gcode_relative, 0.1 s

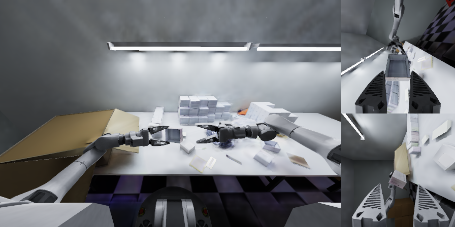R 322 -135 258, 12 98 -17, -4 -17 -98, 119. L 340 44 233, 27 -95 -11, -48 -4 -88, 91. Base. Camera -118 25 654, 86 0 -50, 0 -100 0

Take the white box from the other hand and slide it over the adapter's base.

T1 G91 G1 X1.4 Y1.4 Z6.9 A1.4 B1.0 C0.1 S119.1
T2 G91 G1 X2.7 Y0.1 Z7.3 A-0.2 B-2.6 C-1.4 S86.2
